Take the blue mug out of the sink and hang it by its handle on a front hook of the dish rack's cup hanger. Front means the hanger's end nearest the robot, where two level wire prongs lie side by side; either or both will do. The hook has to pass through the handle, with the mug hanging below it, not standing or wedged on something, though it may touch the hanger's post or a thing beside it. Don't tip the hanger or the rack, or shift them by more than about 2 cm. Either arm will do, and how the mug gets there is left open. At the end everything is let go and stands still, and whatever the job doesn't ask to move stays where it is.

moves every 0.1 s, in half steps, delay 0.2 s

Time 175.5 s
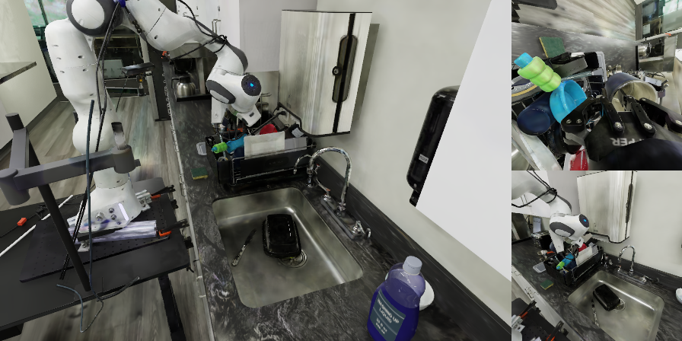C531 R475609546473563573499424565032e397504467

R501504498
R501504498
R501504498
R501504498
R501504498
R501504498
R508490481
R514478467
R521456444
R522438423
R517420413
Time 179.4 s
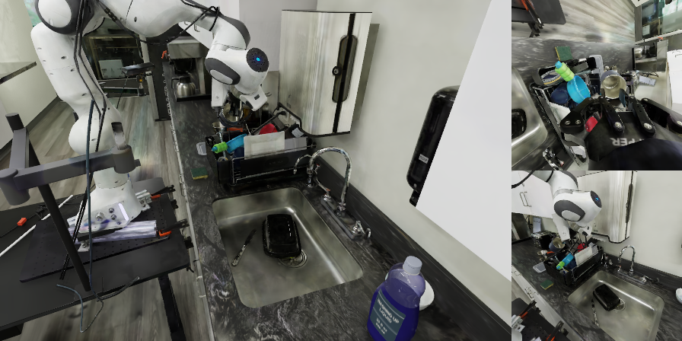C531 R480587525472563572499424566035e387503461

done
